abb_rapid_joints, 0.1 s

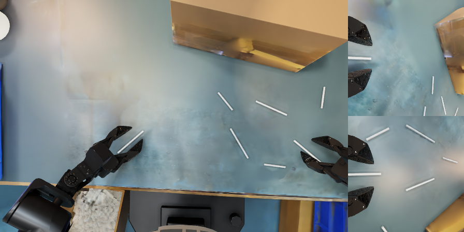R joints 41 -30 -28 -129 11 34 67, 256 -366 51, 33 38 -86, 76 -65 0, 45. L joints 41 40 0 -140 13 39 -20, 280 161 48, 50 -52 -69, -73 -69 -1, 45. Camera 298 -3 871, 5 5 -100, 2 -100 -5
T_ROB_R: MoveAbsJ [40.7,-30.4,-28.0,-129.0,11.0,34.5,67.4], vmax, fine, tool0;
T_ROB_R: g_MoveTo 44.5;
T_ROB_L: MoveAbsJ [41.3,40.5,0.0,-140.0,12.7,39.3,-20.1], vmax, fine, tool0;
T_ROB_L: g_MoveTo 44.7;

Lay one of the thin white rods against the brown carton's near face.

T_ROB_R: MoveAbsJ [40.7,-30.3,-27.5,-127.8,11.1,33.3,66.8], vmax, fine, tool0;
T_ROB_R: g_MoveTo 44.4;
T_ROB_L: MoveAbsJ [39.1,41.7,-1.0,-139.7,12.8,41.8,-21.3], vmax, fine, tool0;
T_ROB_L: g_MoveTo 43.8;
